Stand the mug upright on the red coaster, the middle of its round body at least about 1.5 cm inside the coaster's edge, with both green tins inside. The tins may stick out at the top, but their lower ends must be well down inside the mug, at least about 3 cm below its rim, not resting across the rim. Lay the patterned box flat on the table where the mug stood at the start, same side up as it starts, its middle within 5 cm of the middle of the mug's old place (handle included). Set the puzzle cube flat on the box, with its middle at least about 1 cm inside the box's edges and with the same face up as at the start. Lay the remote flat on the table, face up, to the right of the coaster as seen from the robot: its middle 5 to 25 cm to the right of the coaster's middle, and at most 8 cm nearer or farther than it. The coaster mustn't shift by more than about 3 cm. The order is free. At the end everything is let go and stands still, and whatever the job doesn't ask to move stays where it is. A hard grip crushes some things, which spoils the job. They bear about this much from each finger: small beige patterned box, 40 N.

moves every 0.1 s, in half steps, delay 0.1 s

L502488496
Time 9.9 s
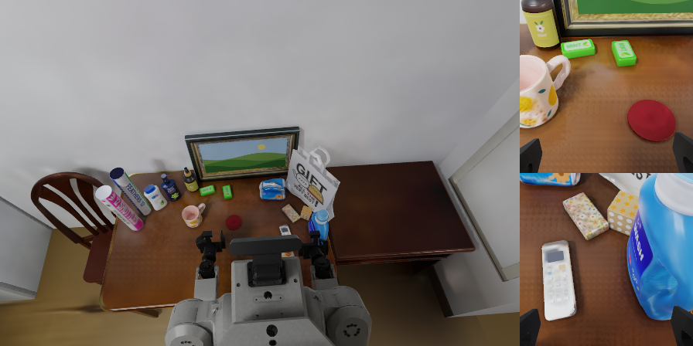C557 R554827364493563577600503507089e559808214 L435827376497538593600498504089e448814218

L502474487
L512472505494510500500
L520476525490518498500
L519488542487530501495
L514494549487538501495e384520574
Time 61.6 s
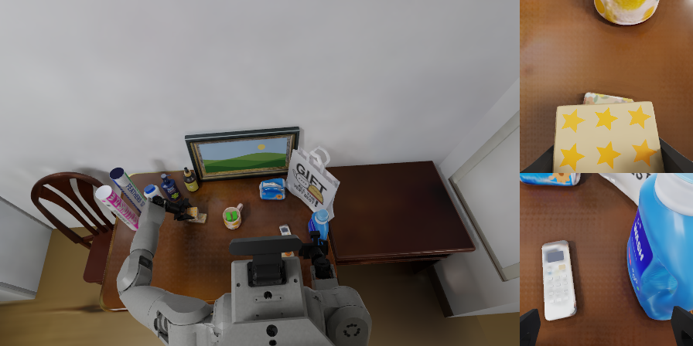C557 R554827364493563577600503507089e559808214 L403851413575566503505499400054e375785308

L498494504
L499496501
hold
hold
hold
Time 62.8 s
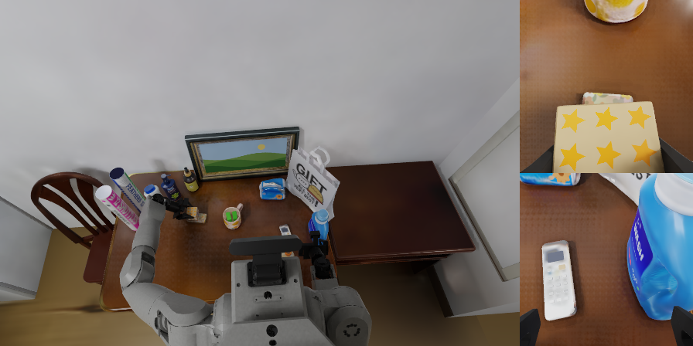C557 R554827364493563577600503507089e559808214 L403851413575566495492501400054e378784313

L508524506
L506526500e505494514
L504526496e501492510
L499510501500500500521
L494496508501500501521
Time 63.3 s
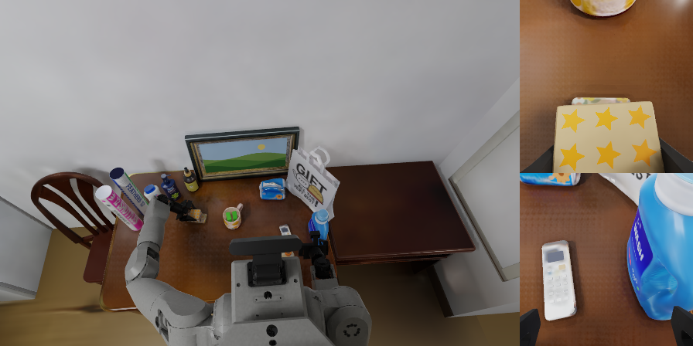C557 R554827364493563577600503507089e559808214 L405857413575566492490500401058e381784316

L498496504500500500516
hold
L500504497
L500504497
L500504497
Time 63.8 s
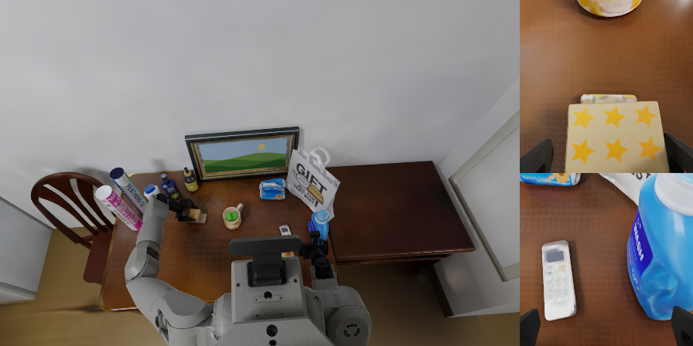C557 R554827364493563577600503507089e559808214 L404856414575566493490501400073e381783317

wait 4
L500494500
L500488500
L500478500
L500470500
L496464501
L496468498e472478490
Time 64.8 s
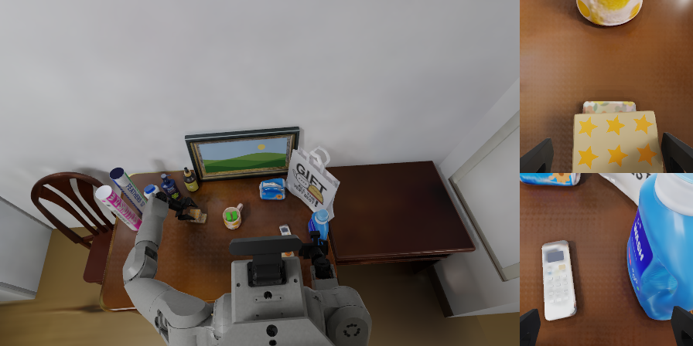C557 R554827364493563577600503507089e559808214 L405851414575566493490501401073e378782316

L496468498e471476491
L492468500
L487456506
L488452505
L486450502
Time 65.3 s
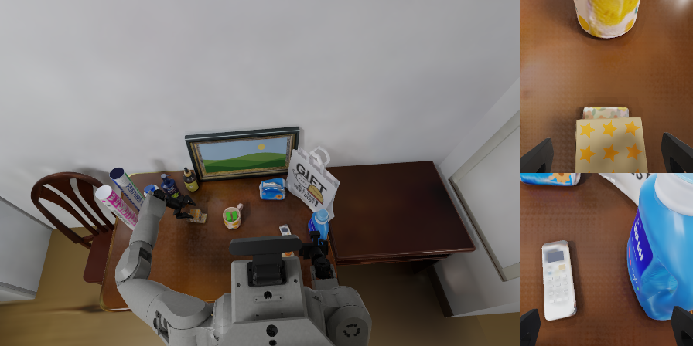C557 R554827364493563577600503507089e559808214 L404844413575566492490500401073e373778314

L484448503
L483456505
L486466505e477470499
L493482501e483476499
L493488504
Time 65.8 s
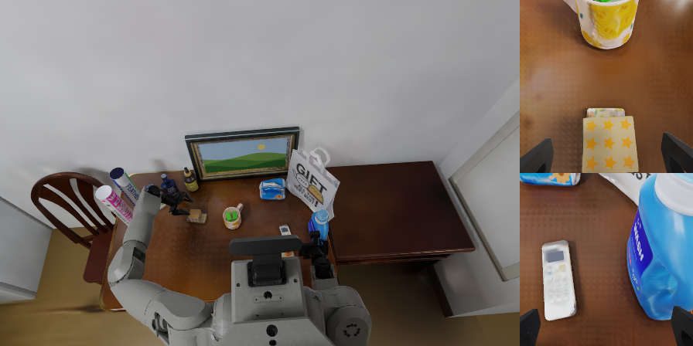C557 R554827364493563577600503507089e559808214 L402835413575566492489500401073e370774313

L495490507
hold
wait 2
R501490501
R503482503
R502480517497498500500
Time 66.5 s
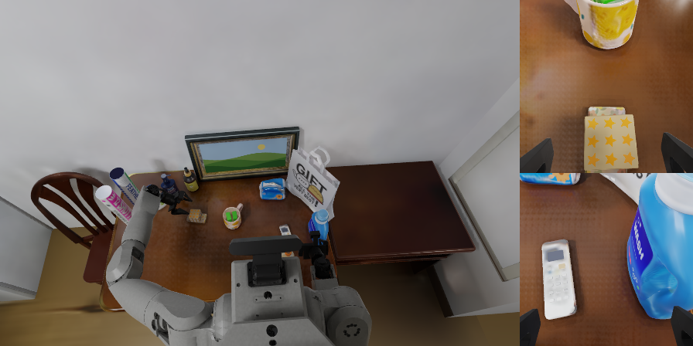C557 R554827363493564577600503507089e560809216 L401834414575566493490500401073e369773313

R502478533497496500500
R499486538497496500500e532528554
R498496534496496498500e603514552
R496508525492492497495
R493514522489490497495e669490563
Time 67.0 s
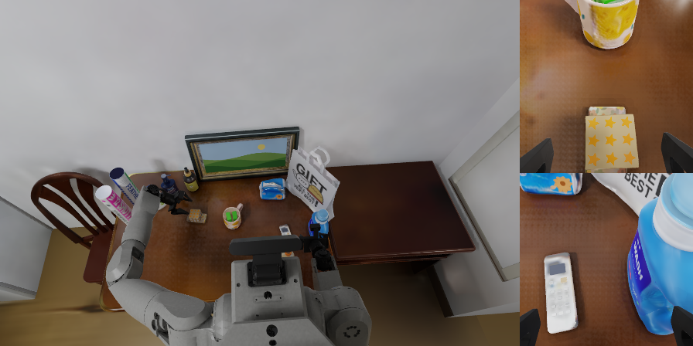C557 R553823370491565575600504509087e570812225 L401834414575566493490500401073e369772313

R493520525488488495500e674486580
R486522532486486494500e668482597
R481528536482486492500e666478617
R478534538481484490500e659474632
R474538540478482490494e651468647
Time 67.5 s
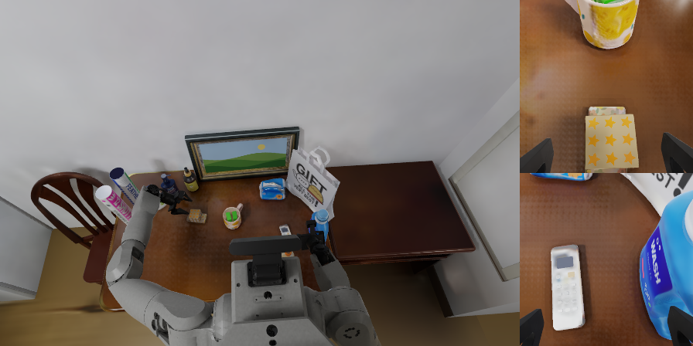C557 R549827373486572568599504515084e595810238 L401834414575566493490500401073e369772313

R472542541477480489494e642462658
R471544540474480486495e628458667
R472544541474480486500e610454670
R472542541473482484500e594452671
R471542540473482484500e577450673
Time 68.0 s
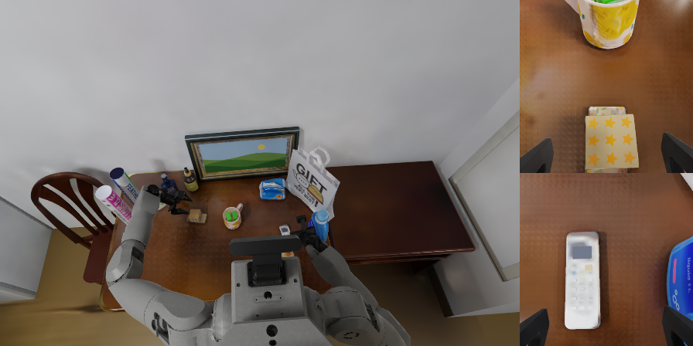C557 R541835378482582555596503526077e613806261 L401834414575566493490500401073e369772313

R462552539471482483500e557452674
R455560540471480483500e540456676
R454574541478484485500e520466657
R455586546482488486500e505476638
R469582541488492489500e507474615
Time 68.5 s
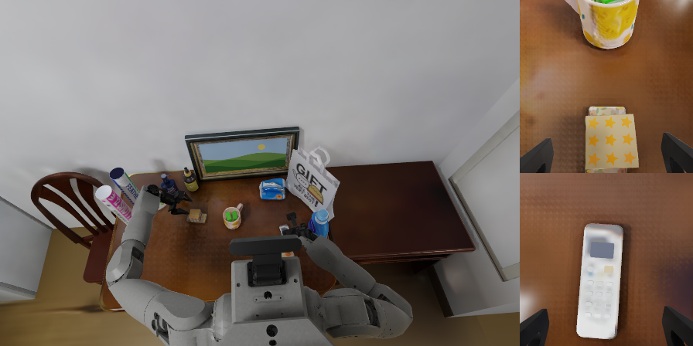C557 R532844381482589542594502535077e619801281 L401834414575566493490500401073e369772313

R482570540492496491500e509472594
R497544532496500493500e509478567
R506518527e506484537
R506498519
R507494510
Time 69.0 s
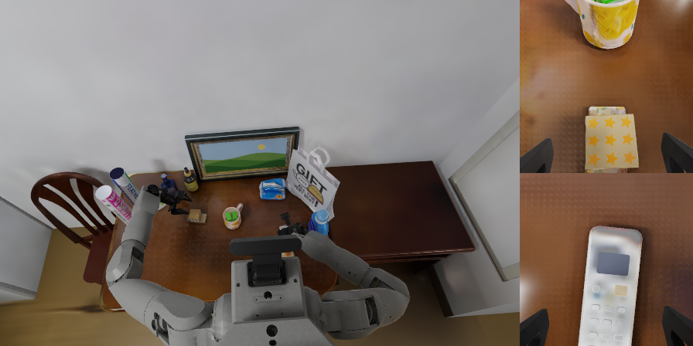C557 R530854386485591538593500536077e620798294 L401834414575566493490500401073e369772313

R501500501
hold
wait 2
R498520504
R495542507
R497560511e499494523
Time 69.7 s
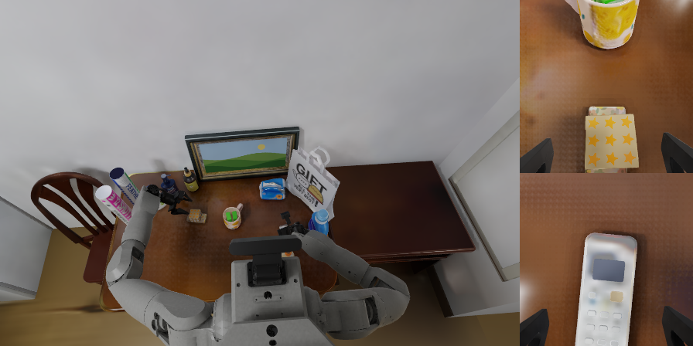C557 R530857386485591539593500536077e620798295 L401834414575566493490500401073e369772313

R496564517e498492531
R499538523
R506520527
R499508514503500500460
R500504506501500501460e504494510
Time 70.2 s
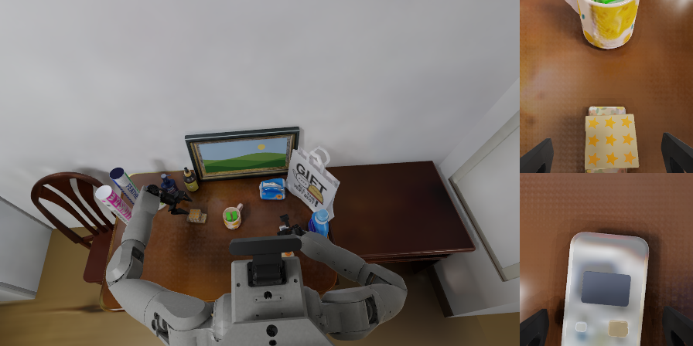C557 R530868388486591539593500536062e619798299 L401834414575566493490500401073e369772313

R499500501500500500475e505492509
R500498503500500500485
R501498504500500500486
R503500503500500500486
R501490501
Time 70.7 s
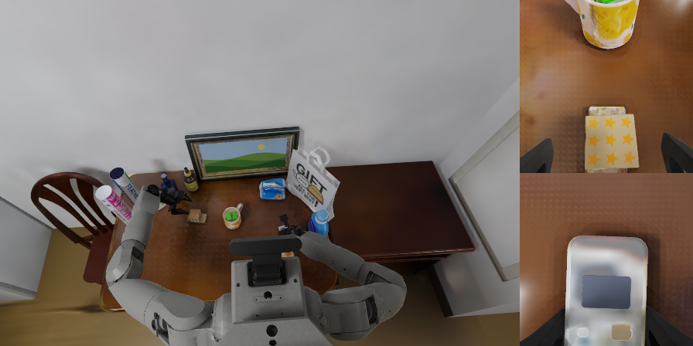C557 R528868388485591539593500536051e619797300 L401834414575566493490500401073e369772313

R501482501
R498466507
R492452512e511480528
R468456539e492486551
R455464567504496502490
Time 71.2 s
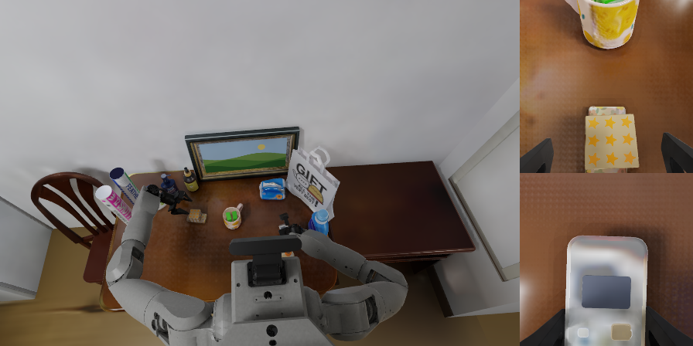C557 R527863389485592536593501536051e617796304 L401834414575566493490500401073e369772313

R433468584506496500490
R409474579
R399476567501496501490e423506585
R401476557e433492587
R422488548e448486574
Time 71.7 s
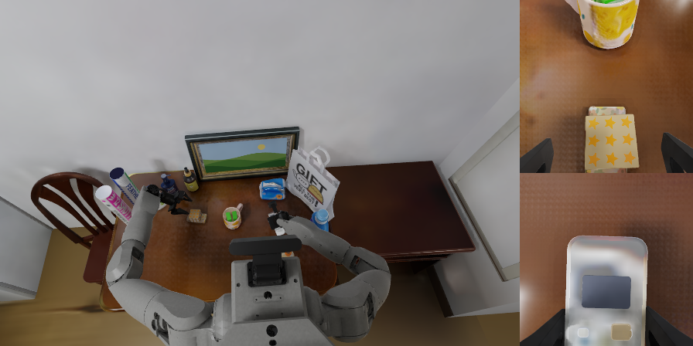C557 R509859404484592536592500540051e605798318 L401834414575566493490500401073e369772313

R449496551
R477508529
R494518505
R499514496e509484516
R500506497e509482516
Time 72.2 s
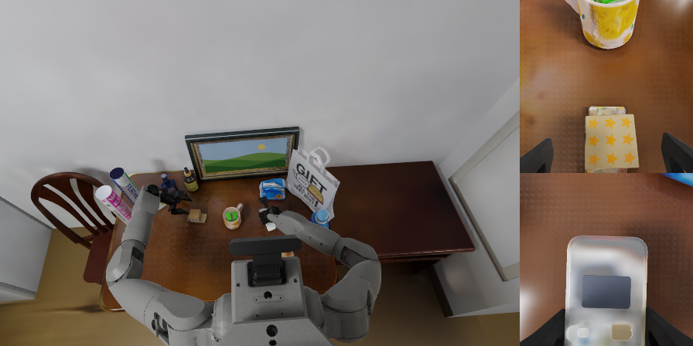C557 R502861410484591538592500539051e598797327 L401834414575566493490500401073e369772313

R502492509
R505484520
R501490510
hold
hold
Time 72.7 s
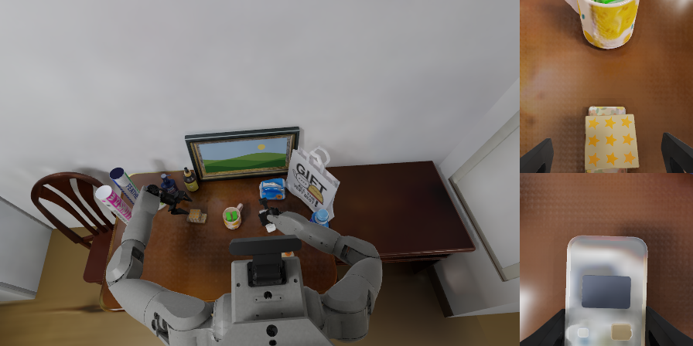C557 R502861410484591538592500539051e599795328 L401834414575566493490500401073e369772313

hold
R499516499500506500490
R497530497500514500490
R499538496500510500490
R491538487e493500504
R493522493499500501516e500494508
R498502504500500500516
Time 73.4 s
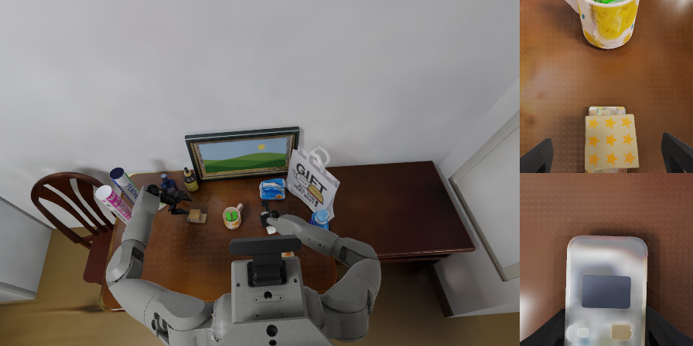C557 R503868410487591540594499533053e598796328 L401834414575566493490500401073e369772313

R500498503500500500513
hold
hold
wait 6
R500492497
R502482496
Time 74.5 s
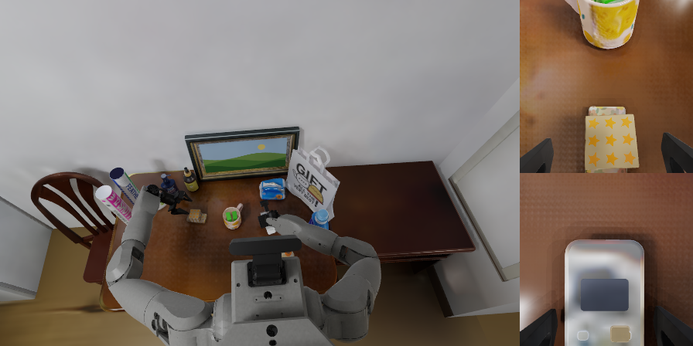C557 R504867410487591540595499533065e599795328 L401834414575566493490500401073e369772313

R503458495
R499436487
R505430488e530468516
R506430489e531462523
R506442500
